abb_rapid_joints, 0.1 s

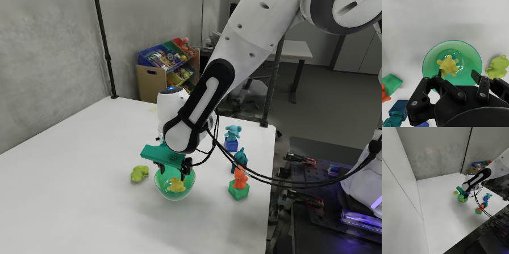R joints 21 45 -12 -110 22 155 86, 608 79 78, 3 1 -100, 100 -3 3, 80. Camera 355 572 641, 29 -79 -53, -94 -35 0
MoveAbsJ [20.7,45.5,-12.2,-110.1,21.5,154.6,85.6], vmax, fine, tool0;
g_MoveTo 80.0;

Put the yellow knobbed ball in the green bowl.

MoveAbsJ [24.9,35.0,-17.2,-114.9,17.9,146.8,87.3], vmax, fine, tool0;
g_MoveTo 87.8;
